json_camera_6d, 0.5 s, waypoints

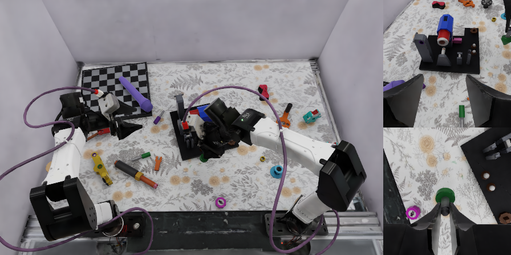R 48 88 896, -56 39 73, 24 -77 59, 12. L -182 -33 874, 91 -25 32, 38 83 -41, 63. Camera 963, -2 -51 -86
{"right": {"position": [0.048, 0.088, 0.896], "rotation": [-0.793, -0.504, -0.343, 0.236, -0.773, 0.589], "gripper": 0.012}, "left": {"position": [-0.182, -0.033, 0.874], "rotation": [0.168, -0.494, -0.853, 0.375, 0.832, -0.408], "gripper": 0.063}}

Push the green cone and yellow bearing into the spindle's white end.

{"right": {"position": [0.038, -0.004, 0.875], "rotation": [-0.226, -0.847, -0.481, 0.364, -0.532, 0.765], "gripper": 0.000}, "left": {"position": [-0.064, -0.042, 0.872], "rotation": [0.322, -0.314, -0.893, -0.010, 0.942, -0.335], "gripper": 0.056}}
